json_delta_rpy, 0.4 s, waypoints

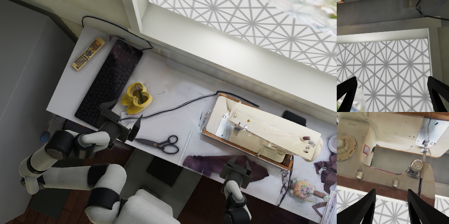R 337 -189 272, 73 -6 -68, -11 97 -21, 39. L 275 245 449, 78 -1 -62, 1 100 0, 90. Camera 266 96 1349, 8 4 -100, 52 -85 1

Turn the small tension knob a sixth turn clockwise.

{"right": {"position": {"x": 52.3, "y": 47.5, "z": -84.8}, "rotation": {"roll": -17.2, "pitch": -10.5, "yaw": 6.1}, "grip": 0.44}}
